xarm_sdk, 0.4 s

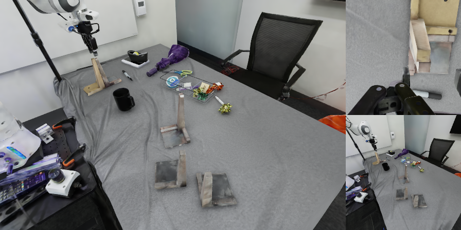R 450 345 226, -1 2 -100, -9 100 2, 56. Camera 263 -713 611, 40 62 -68, 81 -59 -6
arm.set_servo_cartesian([449.7, 345.4, 226.4, 178.7, -0.4, -174.9])
arm.set_gripper_position(536)

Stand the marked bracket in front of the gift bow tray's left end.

arm.set_servo_cartesian([456.7, 341.5, 173.6, 178.5, -0.4, -174.2])
arm.set_gripper_position(542)
